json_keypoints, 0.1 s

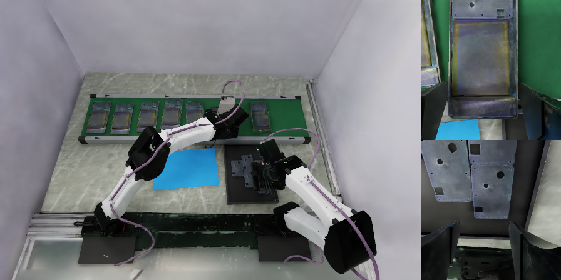R 136 -249 47, 25 3 -97, 4 -100 -2, 60. L 385 -86 66, 72 1 -70, -6 -100 -7, 80. Camera -181 -15 962, 49 -3 -87, -1 -100 3
{"right": {"points": [106.4, -252.5, 162.9, 134.4, -209.3, 47.4, 137.6, -289.1, 45.9]}, "left": {"points": [298.7, -87.3, 149.6, 382.1, -136.0, 62.5, 387.7, -36.1, 69.7]}}

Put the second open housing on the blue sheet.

{"right": {"points": [106.2, -255.4, 161.6, 136.5, -213.7, 46.1, 138.5, -293.9, 45.5]}, "left": {"points": [314.6, -92.2, 163.5, 409.1, -132.8, 89.4, 410.3, -50.9, 91.3]}}
